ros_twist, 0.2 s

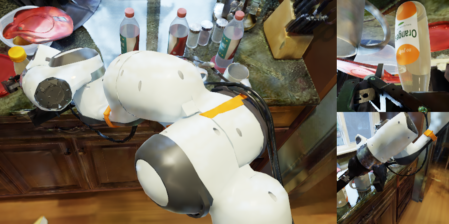R 540 571 342, 60 50 -63, -64 77 0, 88. Camera -27 197 1091, 54 -4 -84, 7 -99 9

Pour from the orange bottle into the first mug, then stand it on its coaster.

twist: {linear: {x: 0.046, y: 0.039, z: -0.048}, angular: {x: 0.00, y: 0.00, z: 0.00}}
gripper: {position: 0.088}
